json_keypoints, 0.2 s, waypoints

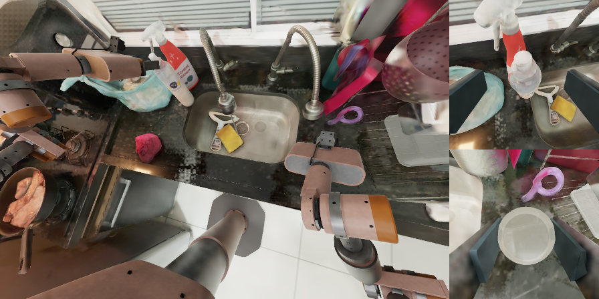R 480 -310 267, 65 -27 -71, -9 -96 28, 43. L 593 235 423, 70 -12 -71, -18 -98 0, 78. Camera 303 -149 752, 21 25 -95, 22 -96 -20
{"right": {"points": [401.1, -277.9, 351.6, 482.6, -280.1, 258.1, 476.7, -340.4, 275.7]}, "left": {"points": [509.8, 250.3, 507.5, 584.8, 187.2, 422.7, 601.9, 283.4, 422.5]}}

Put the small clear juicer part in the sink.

{"right": {"points": [393.8, -273.6, 348.7, 474.3, -280.5, 256.2, 470.8, -330.7, 271.9]}, "left": {"points": [509.7, 251.1, 509.1, 585.3, 188.0, 424.9, 602.3, 284.5, 424.8]}}
